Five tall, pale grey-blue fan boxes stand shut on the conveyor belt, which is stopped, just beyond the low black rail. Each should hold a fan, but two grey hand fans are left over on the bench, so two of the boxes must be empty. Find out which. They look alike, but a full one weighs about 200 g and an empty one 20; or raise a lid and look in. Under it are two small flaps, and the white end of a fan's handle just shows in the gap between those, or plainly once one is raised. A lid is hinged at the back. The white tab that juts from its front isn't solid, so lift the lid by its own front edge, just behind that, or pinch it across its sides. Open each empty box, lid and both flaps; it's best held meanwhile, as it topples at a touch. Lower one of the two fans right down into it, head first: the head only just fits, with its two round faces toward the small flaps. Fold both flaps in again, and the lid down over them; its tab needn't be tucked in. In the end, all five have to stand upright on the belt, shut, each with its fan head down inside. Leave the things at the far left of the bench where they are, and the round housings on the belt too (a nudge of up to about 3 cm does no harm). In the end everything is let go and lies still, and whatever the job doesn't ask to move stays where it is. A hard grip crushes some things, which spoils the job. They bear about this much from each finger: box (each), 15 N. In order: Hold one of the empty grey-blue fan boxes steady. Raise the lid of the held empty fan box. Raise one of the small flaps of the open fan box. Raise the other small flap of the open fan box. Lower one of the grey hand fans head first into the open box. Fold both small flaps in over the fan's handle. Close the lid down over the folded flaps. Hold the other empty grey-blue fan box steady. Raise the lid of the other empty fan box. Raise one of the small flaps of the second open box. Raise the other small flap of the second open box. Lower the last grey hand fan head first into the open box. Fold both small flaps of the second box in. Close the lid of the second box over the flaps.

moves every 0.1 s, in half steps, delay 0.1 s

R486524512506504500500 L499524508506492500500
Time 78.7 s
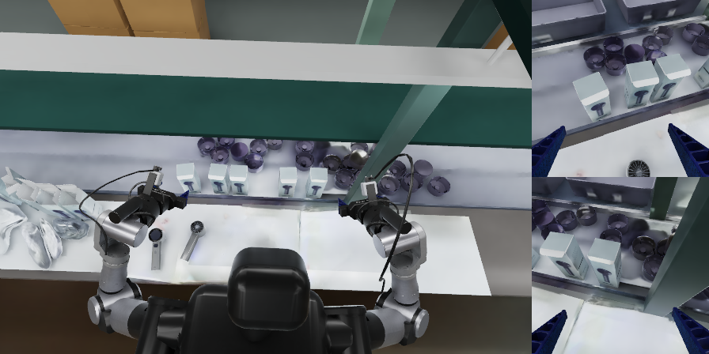C562 R581746365482561577598502522104e602745268 L424745373527559576595498468103e393747275

R475548523513510500500 L499548517513486500500
R470550514508506501500 L505548509509490498500
R470548514510506502492 L503546510507490499492
R470552523514510501492 L500552518513486500492
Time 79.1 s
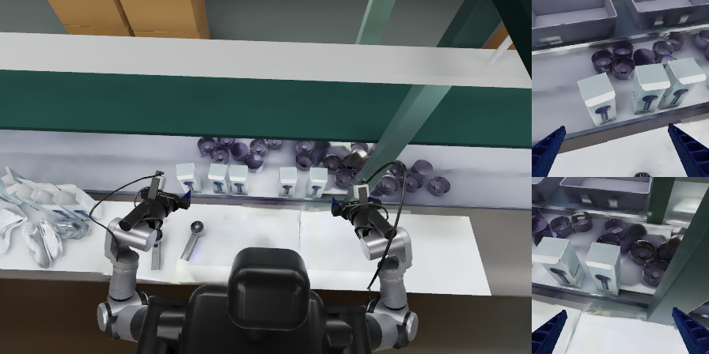C562 R577754370488554583599500515101e596752264 L423753377519553583597501477101e398753270

R460566521514508501495 L504564517512484498495
R472542513508504501500 L505544509506490498500
R473544512507506502500 L505542509509490498495
R472550523511510501500 L499552517513484500495
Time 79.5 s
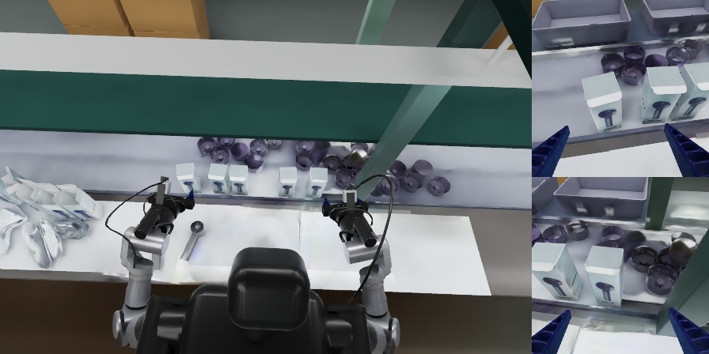C562 R572763374493546588600498509096e585760258 L423761380511545589599502487094e408761263

R461568522511508504500 L503570516510484497500
R475544513508506501500 L503544510506490498500
R476548512508506501491 L501546510507490499495
R472552523511510501491e456514482 L500550518513486500495
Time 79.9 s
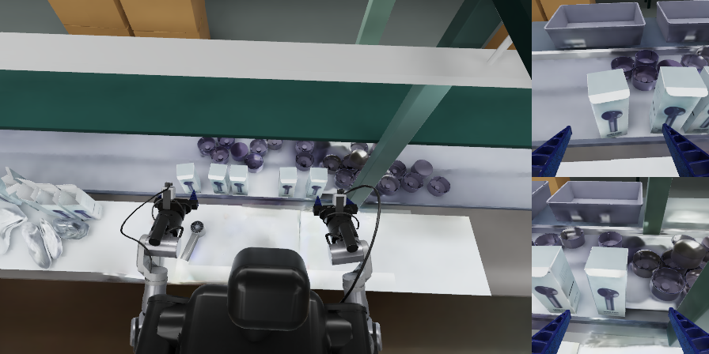C562 R567772378498538593600498503093e574765254 L422771383502537593600502497090e418766258

R464570522510510502495e450514484 L501570517512484498500e547514479
R473544515508504501500 L503546510507490499500e514504488
R478548514507506502500 L503548513504492499500
R481550524510508499500e464508504 L500548521507488499500
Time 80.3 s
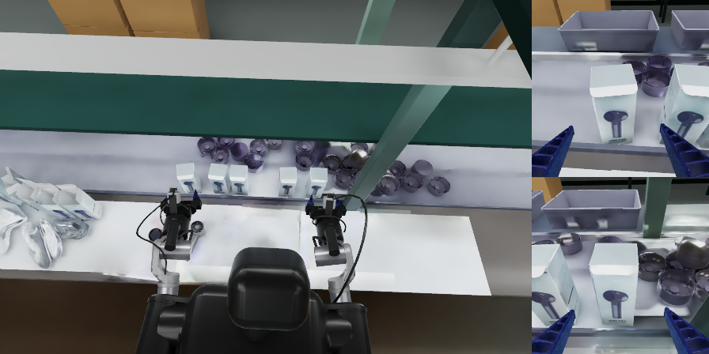C562 R562781383504530595600499497088e565767252 L422780387494530595600502506087e426768256

R472560523507506502500e470506507 L501554520507488496500
R477544519506504500500 L500542518507492496500e518504509
R485532520 L494532518503494500500e492500515
R497524521 L501522517
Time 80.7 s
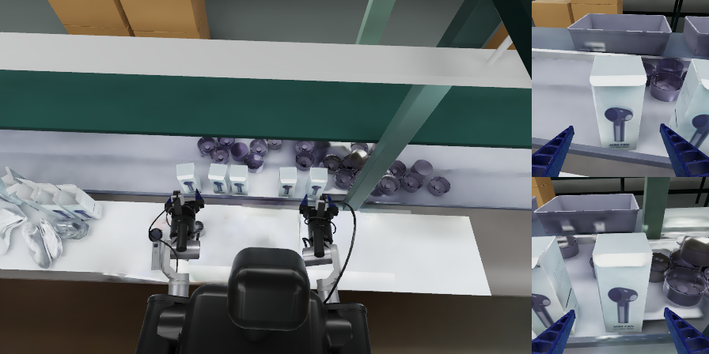C562 R558791387506527596600500493088e560768253 L421789391487527596599500513087e432769257

R503516519e520498520 L504514517
R500512516e525498518 L500512516
R497512513 L497510513e483498511
R498508510502500499500 L496508508e478496508
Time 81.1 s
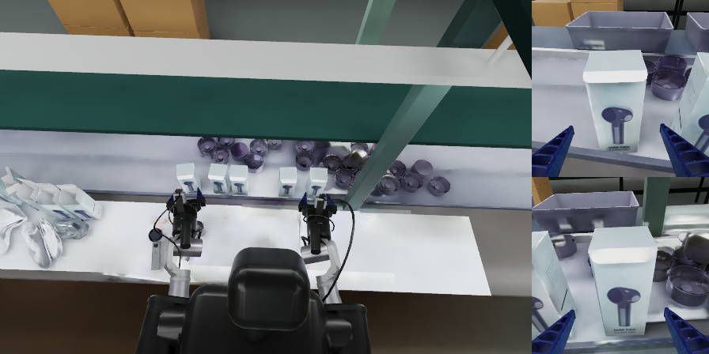C562 R558794390507527596600500493088e561768257 L421792394487527596599500514087e431769260

R499506508 L502508506
R499506508e520496512 L504506507
R499506508e527496514 L502506509
R496508508 L499506508
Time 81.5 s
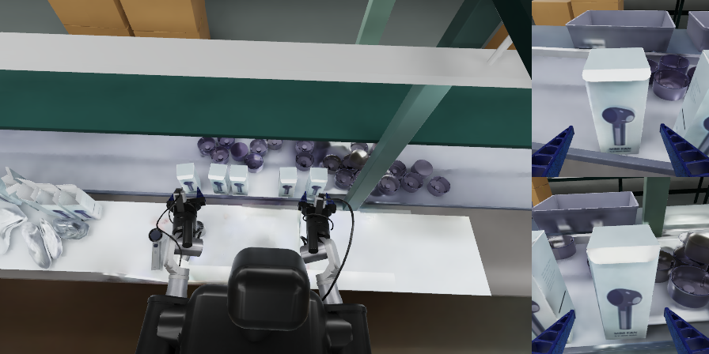C562 R558795392507526596600500492088e562768258 L421793395487527596599501513087e428769262

R497506505 L498504504e484496506
Le483496501
Re510498502
Re510498502
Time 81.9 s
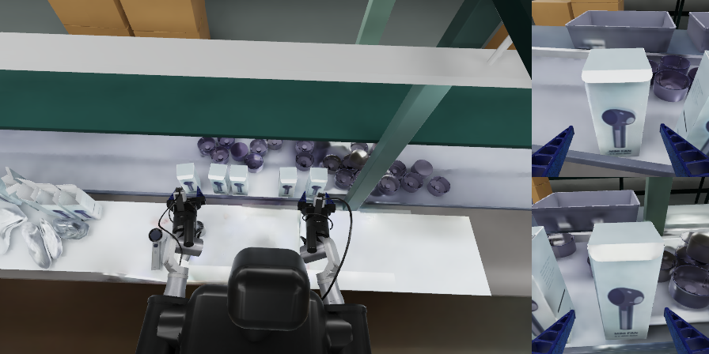C562 R558796392507526596600500492088e564768259 L421793396487526596599500513087e427768262

hold
hold
hold
hold
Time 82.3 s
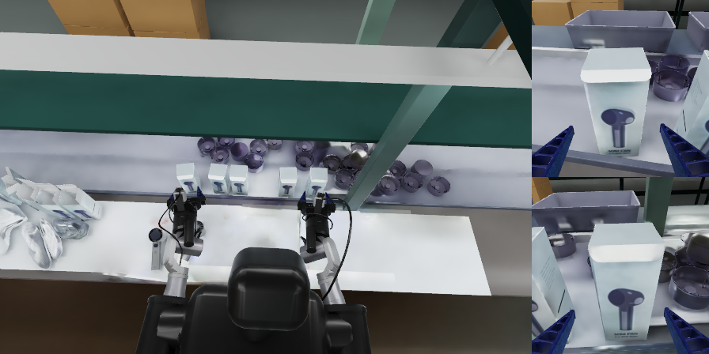C562 R558796392507526596600500493088e564768260 L421794396487526596599500513087e427768262

hold
hold
hold
R506504526 L498504525
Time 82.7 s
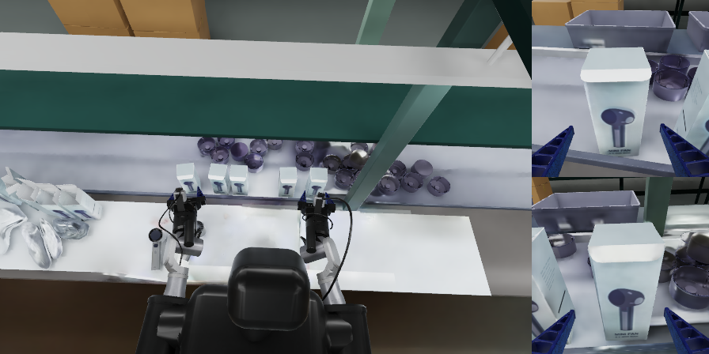C562 R558796392507526596600500493088e564767261 L421794395487526596599500513087e427768263

R511506551 L496510551
R512500561 L492502562
R507500552 L491498555
R504500536e515488540 L494496539
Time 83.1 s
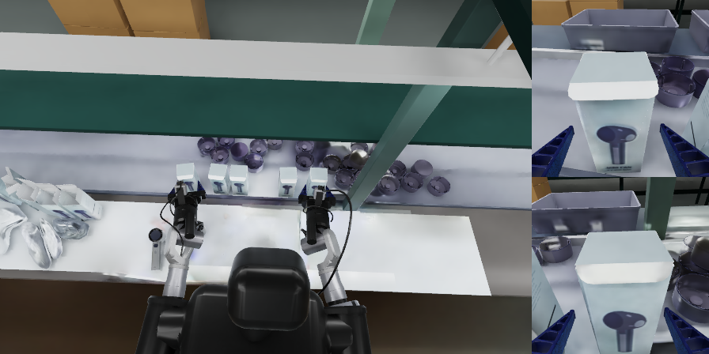C562 R559797403507526596600499493088e565766269 L420795406487527595599501513087e427767272

R503500529e517488533 L496496529
R502500527 L496498527
R499500524 L495496525e488490526
R501500520 L497496521e484490521
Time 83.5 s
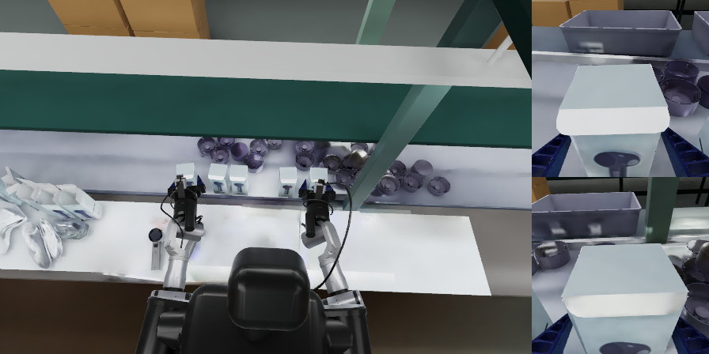C562 R560797408507526596600500493088e567764276 L419795411487527595599500513087e426766278

R503500516 L500498516
R500498513 L502498514
R501498507e513494510 L501496510
R500498503501500502495e515494506 L501496504502500499495
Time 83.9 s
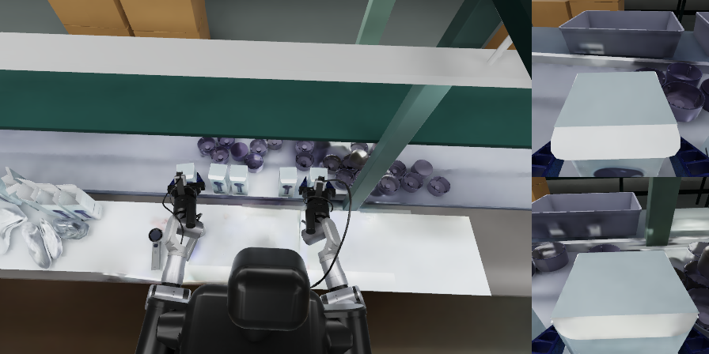C562 R560797411507526596600501492088e567763278 L419795413487527595599501513087e425765281

R498500501500498497495 L501498502502500499495
R497502500500498500494 L501498502502500499494
R500500500500500500494 L501498502502500499494
R499500498500500500494 L500498500502500499494
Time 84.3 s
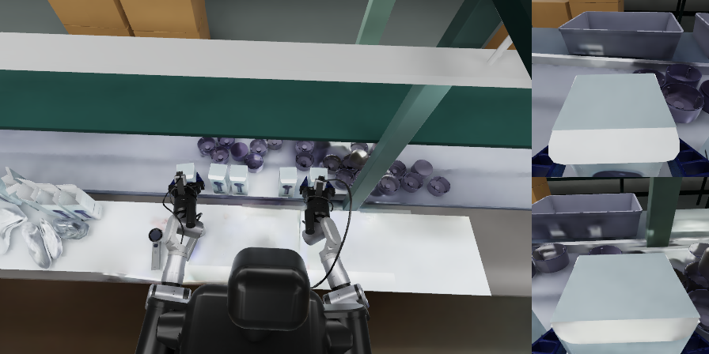C562 R560797411507526596600500493080e568763279 L419795413487526596599500513079e425764281

R500500500500500500494 L500498500500500500494
R500500500500500500494 L500498500500500500494
R500500500500500500494 L500498500500500500494
R500500500500500500494 L501500502500500500494
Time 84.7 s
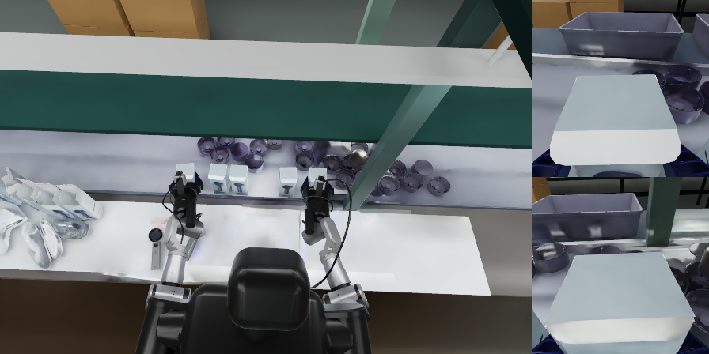C562 R560797411507526596600500493071e568763279 L419795413487526596599500513071e425765281

R500500500500500500494 L500500500500500500494
R500500500500500500494 L500500500500500500494
R500500500500500500495 L500500500500500500495
R500500500500500500495 L500500500500500500495
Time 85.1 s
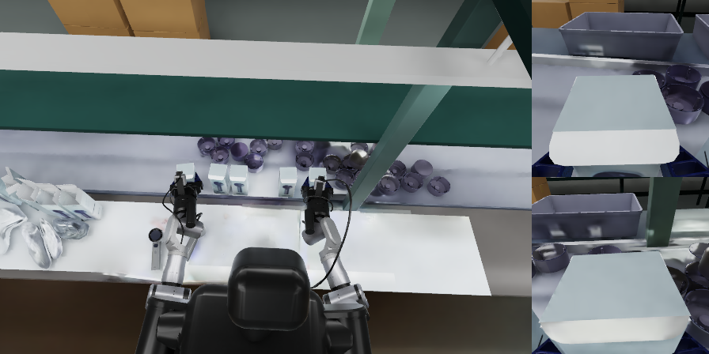C562 R560797411507526596600500493068e568763279 L419795413487526596599500513068e425764281

R500492500500500500507 L500492500500500500507
R500484500 L500484500
R500486500 L501484502
R497494500 L501490502
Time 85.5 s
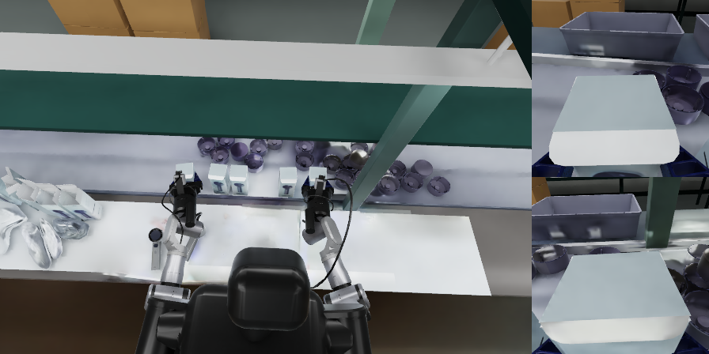C562 R560795411507526596600500493068e570762279 L419793413487527596599500514068e424764281

hold
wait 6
R500470497 L501506502
R500440494 L501514502
R499436498 L500516500
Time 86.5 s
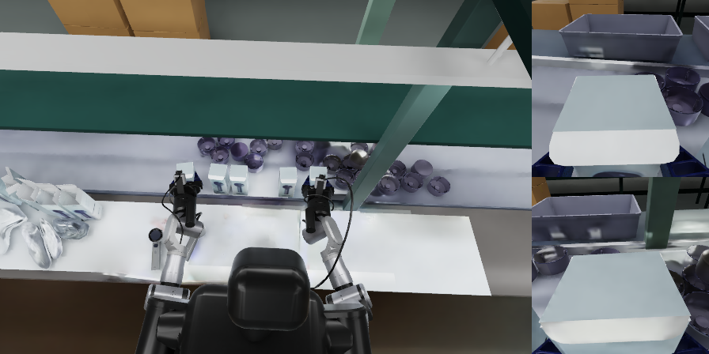C562 R561789410507526596600500492068e572762278 L419794413488526596599500513068e425764281

R494458471 L497506500502498499515
R493472445 L500502500502498499515
R494480434 L500504500499500498510e490498501
R489488434501496502500 L499504498e486496502
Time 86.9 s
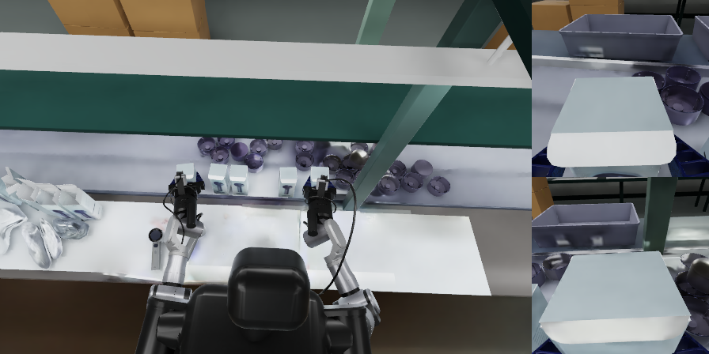C562 R560783401507526596600500493068e577762271 L419795414487526596599500513082e426765281

R482496432501492502500 L497504497
R479502429500490500500 L502504496
R487498456500492500500 L497504497
R477498467500486500500 L503500469
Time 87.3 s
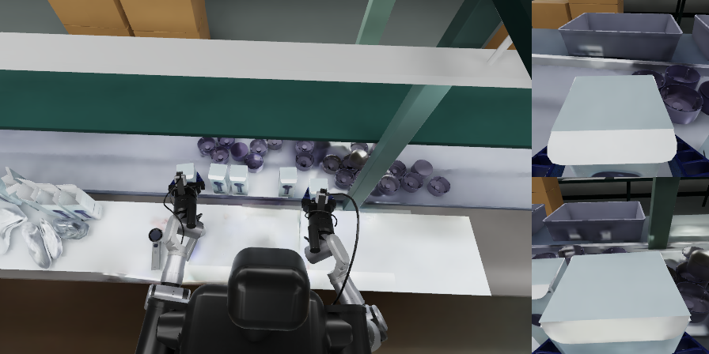C562 R556783389502526597600500498068e581762260 L419795413488526596599500513082e424765278

R462498464502476499500 L507498440
R462502461500476500500 L508502438
R467502470500478500500 L511496439
R465500477500476500500 L510492431e479502434
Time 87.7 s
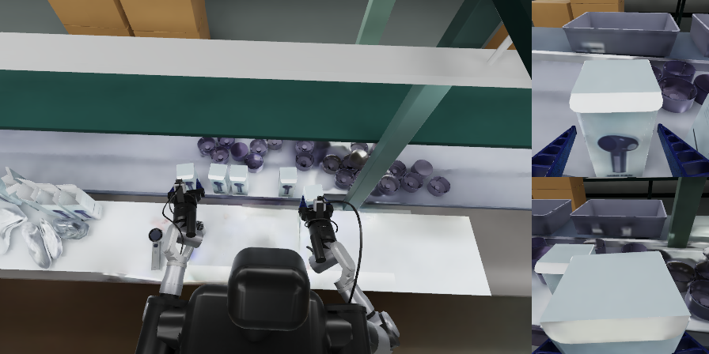C562 R549783382486526596599500514068e588758256 L420794402487526596599500513082e423767269

R464502478500476500500 L512494424e479498429
R476500487502484499500 L510496450
R476500487502484499500 L507480458
R467502483500480500500 L504458455
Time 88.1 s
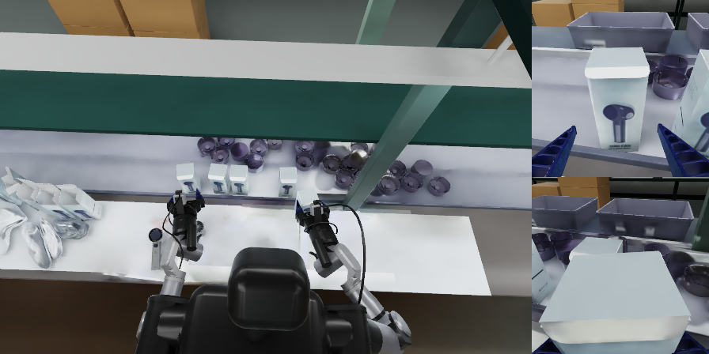C562 R543783378473525593596500528068e595754256 L421791391487526596599500514082e420766258

R463502481500476500500 L504448449
R474498488500484500500 L506466466
R472502485500480497500 L520468468495514504500e438470482
R454500476500470500500 L531460459489526509500e403450484
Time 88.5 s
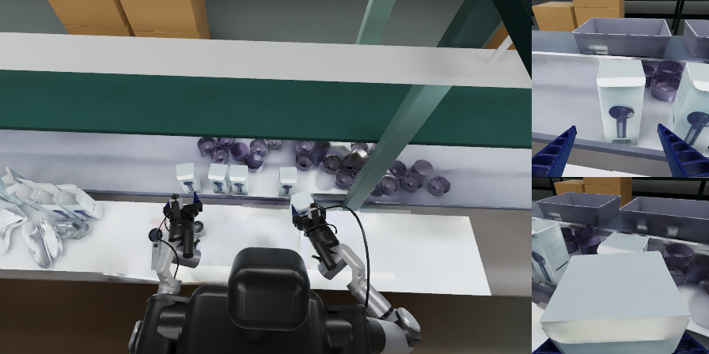C562 R536783374460526588591500542068e600749258 L422782383490527596599501510082e414763252

R467502483500476500500 L524468469494520508500
R466502481502476499500 L530482477492522506500
R451502473502468499500 L539488475488530510500
R443502469500462500500 L540484477486536514500
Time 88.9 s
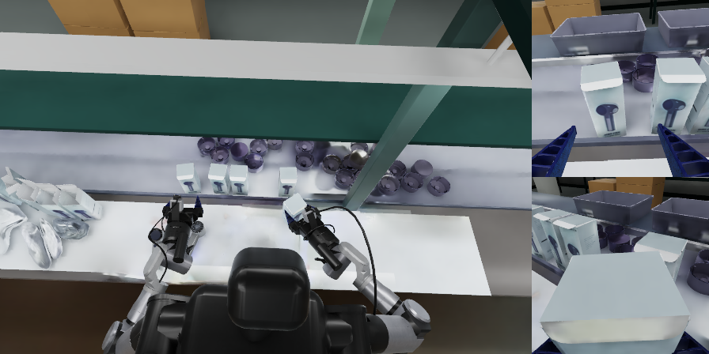C562 R527784369442525578580500560068e606742264 L428776378505532595599508492082e398753252

R446504470499462498500 L540492477485536513500
R446504470500462497500 L542490478487536513500
R446504470502462499500 L543490480487536513500
R446504470500462500500 L540492479486534514500
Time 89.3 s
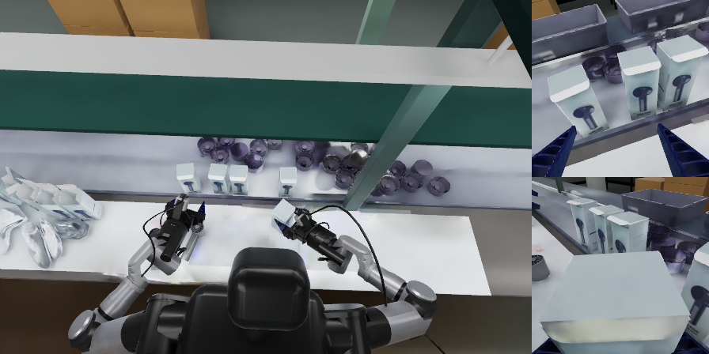C562 R515784362423525559561500580068e609733276 L437773374526542587593515465082e383736259

R447504471500462500500 L539492481486534514500
R447502471502462499500 L539494478486536514500
R447504471502462499500 L535494479486534514500
R443506469502462499500 L533494480486532514496
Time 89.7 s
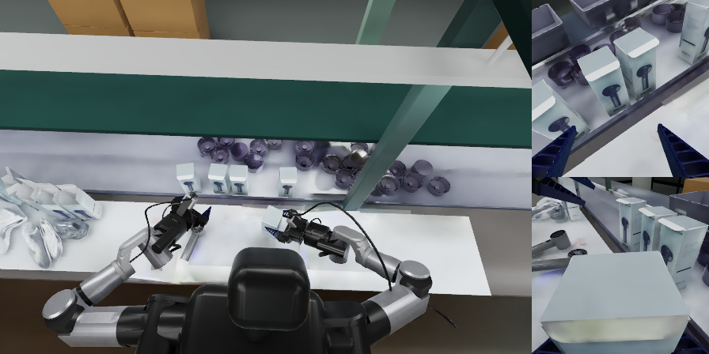C562 R503785355410525535536501593068e605727289 L446770370542552574579519441082e376716270

R446508470502462499500e460480567 L533494480486534514500
R465524483502474499500e463498546 L529494481486534514500
R483540496500488497500 L526492484487532516500
R497532500 L527492485487530516500
